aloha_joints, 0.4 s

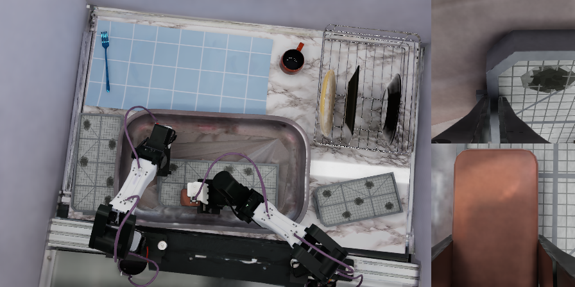R joints 58 105 57 5 -30 -24, 168 112 52, -11 81 -58, 99 10 -4, 52. L joints -13 93 54 -46 0 -15, 240 250 28, 8 0 -100, 7 -100 1, 7. Camera 148 55 1505, 14 2 -99, 13 -99 0
[-0.218, 1.619, 0.938, -0.803, 0.000, -0.268, 0.08, 1.016, 1.838, 0.996, 0.093, -0.528, -0.420, 0.61]

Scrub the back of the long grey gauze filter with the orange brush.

[-0.214, 1.632, 0.903, -0.759, 0.005, -0.264, 0.00, 1.105, 1.993, 1.203, 0.070, -0.431, -0.344, 0.13]
